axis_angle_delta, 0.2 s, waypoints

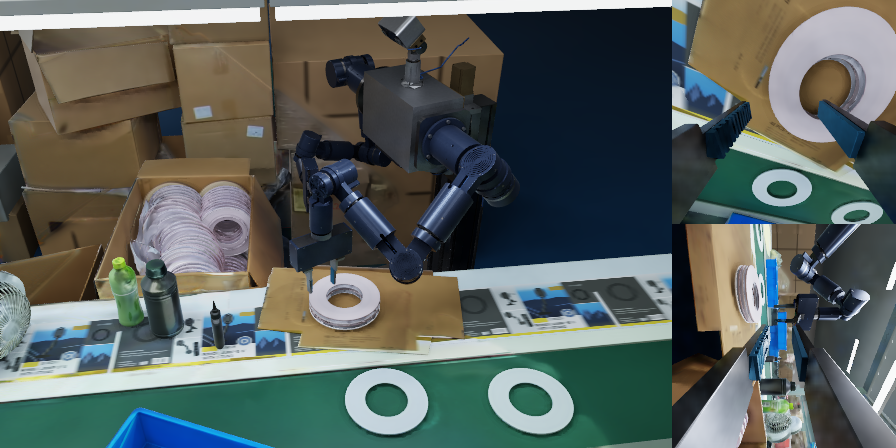R 363 -33 143, 24 97 0, 0 0 100, 21. L 492 294 120, 0 -1 -100, -99 -11 0, 64. Base. Camera 1003 1489 1201, -35 -75 -56, -91 42 0

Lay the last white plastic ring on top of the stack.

done
